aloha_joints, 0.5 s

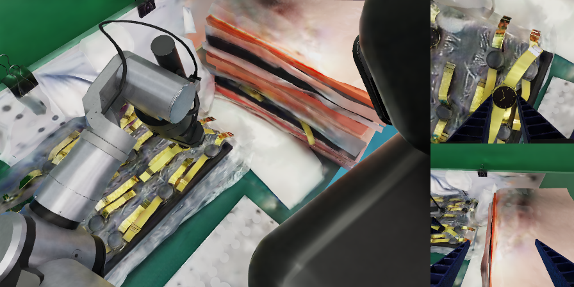R joints 75 -79 -109 -139 -113 48 -76, 343 -314 490, 79 23 -58, 29 -96 2, 103. L joints -66 40 -48 -100 66 89 80, 398 39 191, 15 -24 -96, -84 -54 1, 38. Camera 80 179 775, 40 -29 -87, -59 -81 0
[-1.153, 0.698, -0.838, -1.752, 1.152, 1.545, 1.397, 0.37, 1.306, -1.385, -1.907, -2.428, -1.969, 0.843, -1.324, 1.00]

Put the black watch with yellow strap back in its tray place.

[-1.287, 0.540, -0.846, -1.363, 1.127, 1.488, 1.487, 0.23, 1.306, -1.385, -1.907, -2.428, -1.969, 0.843, -1.324, 1.00]
